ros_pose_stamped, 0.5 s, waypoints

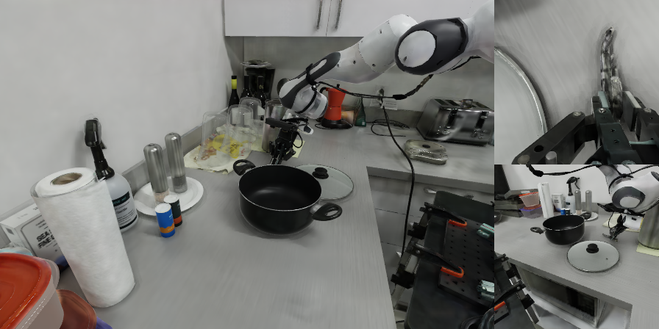R 723 -102 17, 7 49 -87, 99 -14 0, 19. Camera 254 646 492, 56 -68 -48, -77 -64 1
pose: {position: {x: 0.7235, y: -0.1024, z: 0.0174}, orientation: {x: -0.728, y: -0.634, z: -0.197, w: 0.168}}
gripper: {position: 0.0193}

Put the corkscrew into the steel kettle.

pose: {position: {x: 0.7230, y: -0.1231, z: 0.2035}, orientation: {x: -0.646, y: -0.752, z: -0.129, w: -0.011}}
gripper: {position: 0.0002}
